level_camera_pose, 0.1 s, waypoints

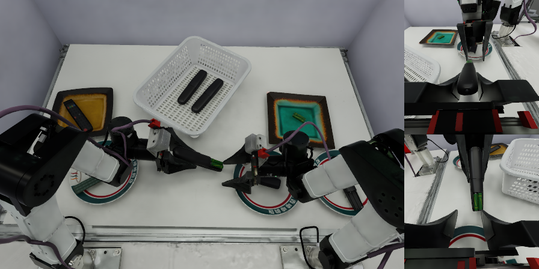R 75 649 226, -98 18 5, 7 9 99, 60. L -22 618 256, 100 6 -6, -5 -1 -100, 35. Camera 707, 1 88 47, 100 -1 0
R519662306402518505507509599060 L494655314600506494495499400035

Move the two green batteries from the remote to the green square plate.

R515659311401515508508499600060 L495654313600506492492500400000
